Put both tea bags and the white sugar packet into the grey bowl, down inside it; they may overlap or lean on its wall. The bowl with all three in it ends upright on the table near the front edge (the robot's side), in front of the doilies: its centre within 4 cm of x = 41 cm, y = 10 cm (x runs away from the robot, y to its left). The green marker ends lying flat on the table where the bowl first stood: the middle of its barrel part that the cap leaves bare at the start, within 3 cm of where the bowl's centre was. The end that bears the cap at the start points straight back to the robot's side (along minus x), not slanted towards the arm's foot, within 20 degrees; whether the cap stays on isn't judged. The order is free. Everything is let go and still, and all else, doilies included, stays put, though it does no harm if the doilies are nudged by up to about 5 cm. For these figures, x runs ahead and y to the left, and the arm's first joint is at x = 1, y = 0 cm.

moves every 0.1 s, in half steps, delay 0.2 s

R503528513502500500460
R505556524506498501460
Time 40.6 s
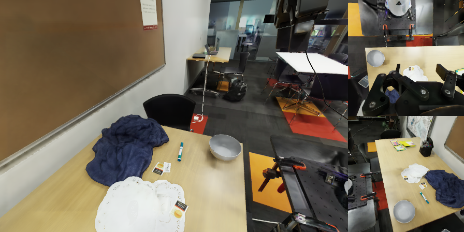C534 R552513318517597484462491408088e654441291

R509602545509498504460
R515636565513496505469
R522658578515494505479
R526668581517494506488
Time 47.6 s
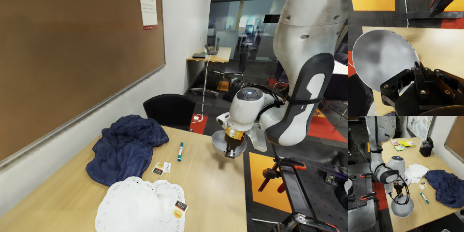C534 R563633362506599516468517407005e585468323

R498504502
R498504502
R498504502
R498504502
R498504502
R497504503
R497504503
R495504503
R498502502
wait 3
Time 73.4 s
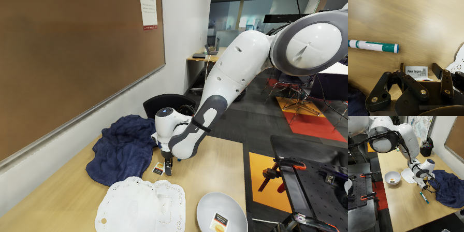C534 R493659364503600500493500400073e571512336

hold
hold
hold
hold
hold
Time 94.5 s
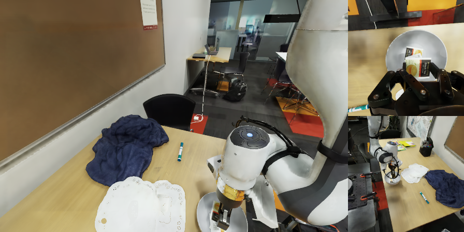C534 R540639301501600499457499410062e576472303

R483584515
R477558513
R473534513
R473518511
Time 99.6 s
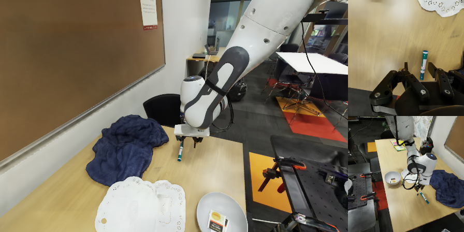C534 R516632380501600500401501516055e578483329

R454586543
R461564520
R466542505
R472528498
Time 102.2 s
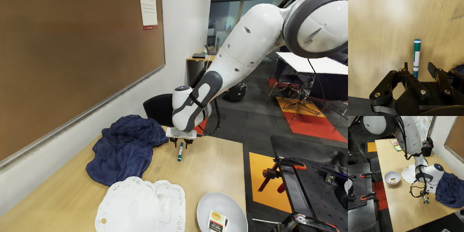C534 R509646389500600499402500518055e573499334

hold
hold
hold
hold
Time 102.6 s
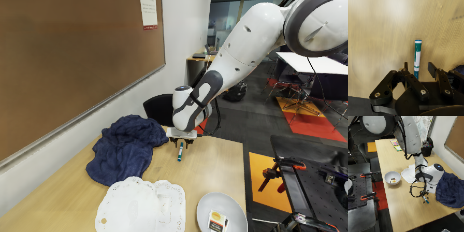C534 R509645389500600499402500518055e573499334

R495518497
R491536492502500500500
R491550492
R489560494
R488560499
R484556507
R481550512
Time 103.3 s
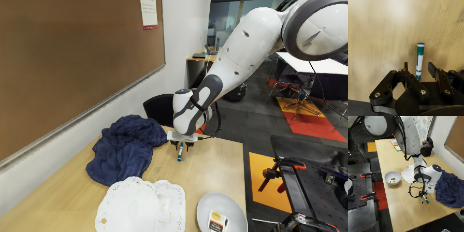C534 R511650386501600499401502517055e572501334

R479544514
R477536513
R477528511
R479522512503504505480
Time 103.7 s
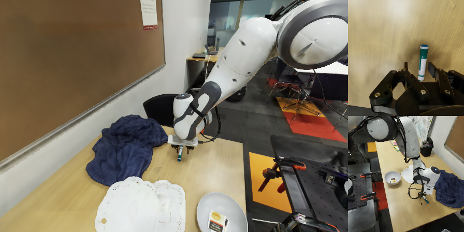C534 R511654386502600499401502517055e571504334

R479518512503504503480
R481518510503504503460
R482518508502504502460
R484518507502504502467
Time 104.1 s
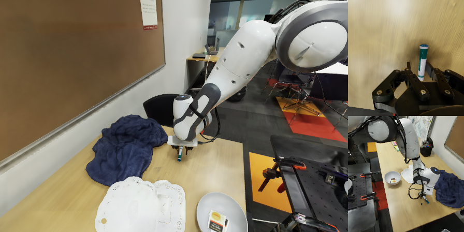C534 R510655386501600499401501517033e571506334

R489514506502502502476
R493510505502502502483
R498510502500502500483
R498480500500502500483
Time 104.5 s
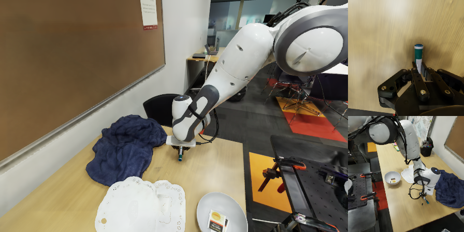C534 R508656387500600500402500518017e571507335

R500452500
R500428498
R503404497
R512416492
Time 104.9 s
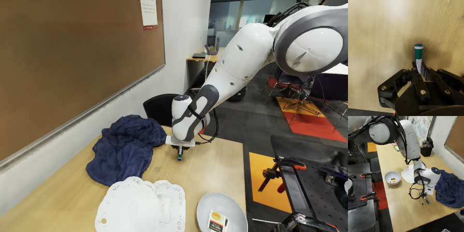C534 R507654388499600501402499518017e571506334

R523436487
R530458484497500493490
R532474482497500493490
R528482485497500493490
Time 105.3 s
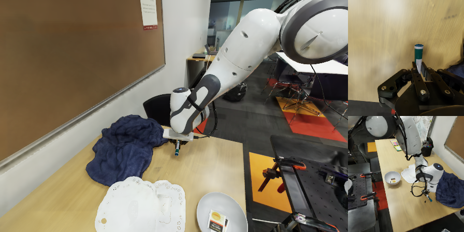C534 R505646389497600501402497518017e572501334

R521486490497500495490
R511492496
R504496501
hold
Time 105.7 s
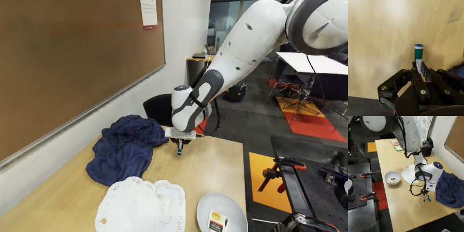C534 R508643387500600500402500519017e572497333

R497504503
R497504503
R495504503
R495504503
R495504503
R495504503
R495504503
R495504503
R495504503
R495504503
R495504503
R495504503
R498504502
R498504502
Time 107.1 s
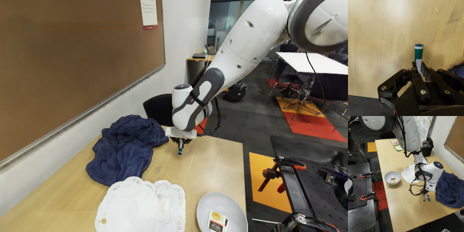C534 R508643387500600500402500519017e573497333

hold
hold
hold
hold
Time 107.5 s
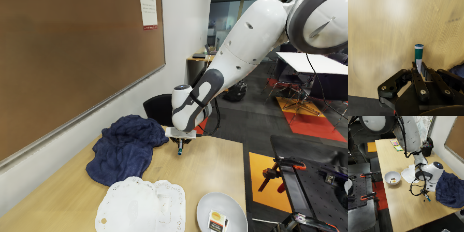C534 R508644388500600500402500519017e572497333

hold
R529496498500524500490
R558492496500550500490
R591488495500576500490
R613480496502590498490
R626470494504598499490
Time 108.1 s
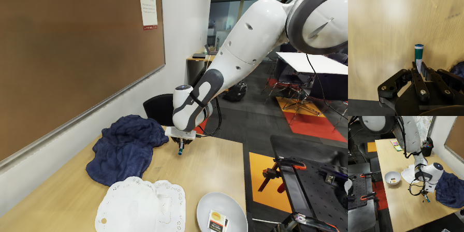C534 R512645388500600498406501535017e573496333

R629464491504600499490
R630464485504602499490
R632466483504604499490
R636472484506604499490
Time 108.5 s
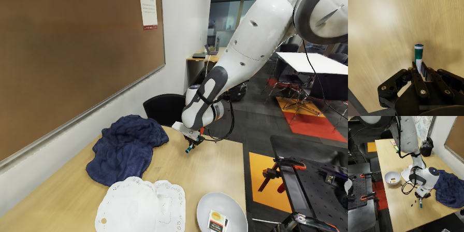C534 R528645389500600498434502575017e575491332

R640478487506604499490
R642484487507604497490
R641490489507604497490
R637492492506600499490
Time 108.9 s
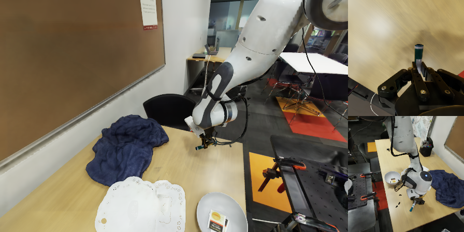C534 R546645388500600498479502598017e577487332

R632494495506594499490
R608506494504566499490
R581520493504540501490
R550522494504522501490
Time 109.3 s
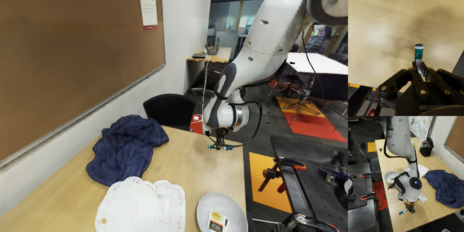C534 R564648388501600498523502597017e579486335

R533526497506512499490
R525524499506506499490
R516520501506502499490
R511520506506502499490
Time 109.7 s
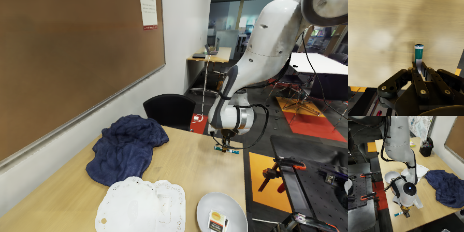C534 R570652386500600497531503595017e581487340

R510518510508502500490
R510512512508502500490
R510506512508502500490
R512500513506502499490
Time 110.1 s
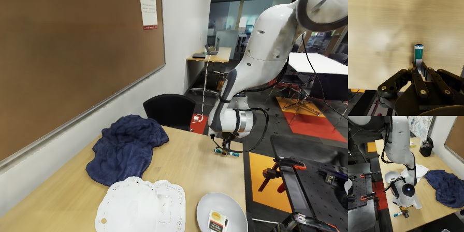C534 R570655385500600497531503595017e581490341

R512496513506502499490
R512496511506502499490
R512496509506502499490
R511496506
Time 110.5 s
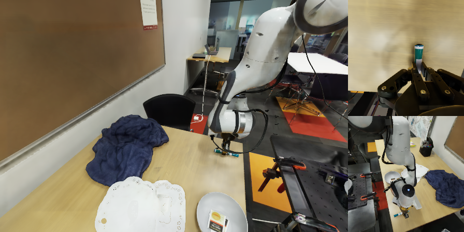C534 R570656386500600498532502595017e581491342

R510498502
R506498499
R505498497
R503496495
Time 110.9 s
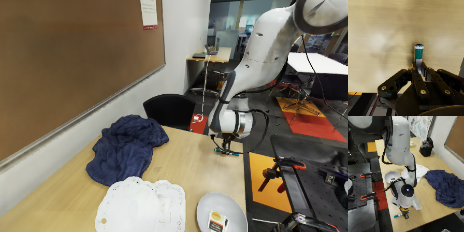C534 R570656387500600500532500595017e582491342

R503496495
R501496496
R500496498
R498496500
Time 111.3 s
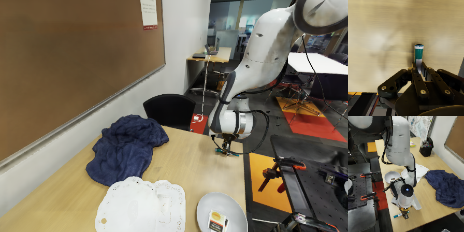C534 R571656387500600500532500595017e582491342

R498496500
R498496500
R498496500
R498496500
R498496500
R500496500
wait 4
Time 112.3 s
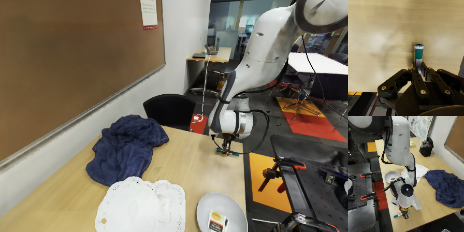C534 R571655387500600500532500595017e582490342

hold
R500500500500500500533
R500500500500500500533
R500500500500500500533
R500500500500500500524
R500474500500500500515
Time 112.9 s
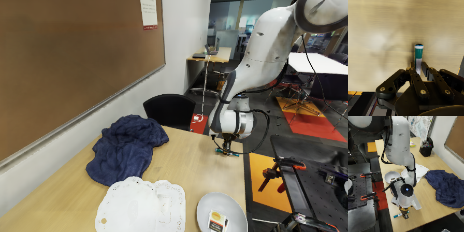C534 R571655387500600500532500595034e582490342

R500450500500500500506
R500418500
R499394496
R500382492
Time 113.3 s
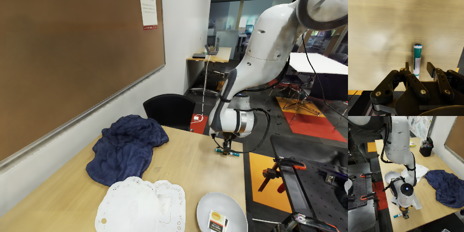C534 R571651388500600501532499595050e582486339

R501376488
R503392484
R506410483
R507444485
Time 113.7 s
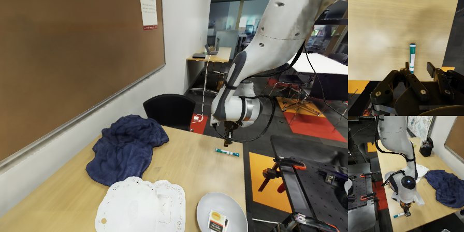C534 R570635389499600502531498595050e585475332

R509470488495500495500
R508490493497500495500
R507498497
R506500499
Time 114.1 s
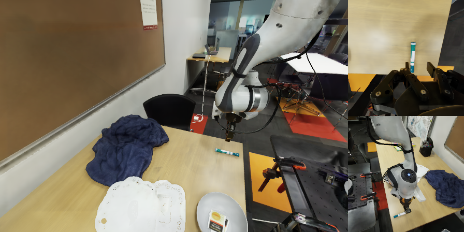C534 R570628387498600501531499595050e587468327

R503500503
hold
hold
hold
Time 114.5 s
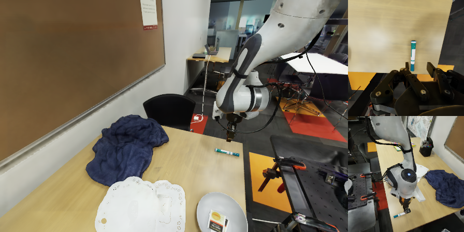C534 R571628387500600501531499595050e587468326

hold
R497500503
R497500503
R497500503
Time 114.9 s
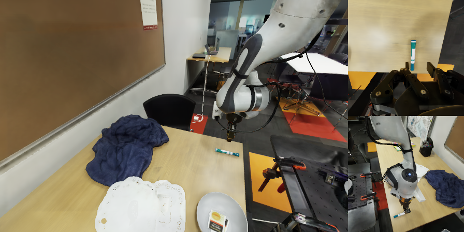C534 R571628387500600500532499595050e587468326

R495500503
R496500501
R498502502
hold
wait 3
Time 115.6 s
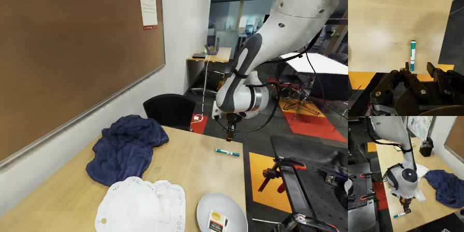C534 R571627387500600500532500595050e587468326

hold
hold
hold
hold
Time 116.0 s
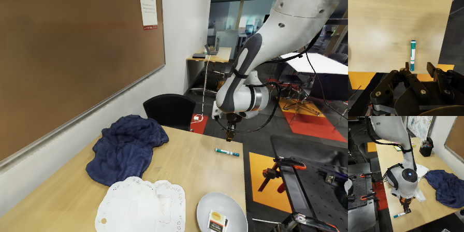C534 R571627387500600500532500595050e587468326

hold
hold
hold
hold
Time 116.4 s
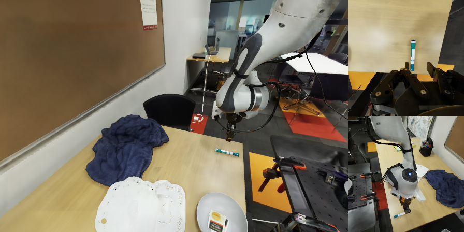C534 R571627387500600500532500595050e587468326

hold
hold
hold
hold
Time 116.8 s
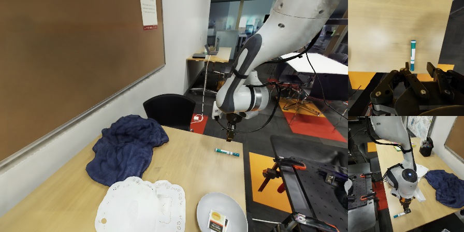C534 R571628387500600500532500595050e587468326

done
